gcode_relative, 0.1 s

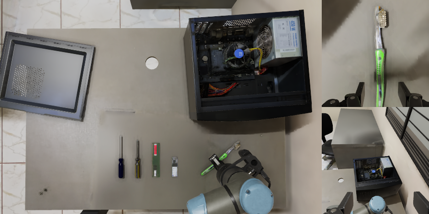R 265 -239 676, 79 -19 -57, -16 -98 11, 88. L 373 -282 43, -1 -1 -100, -77 -64 1, 53. Camera 575 -70 842, 2 0 -100, -1 -100 0

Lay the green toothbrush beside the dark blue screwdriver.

T2 G91 G1 X1.1 Y-1.1 Z-6.0 A0.0 B0.0 C0.0 S52.3
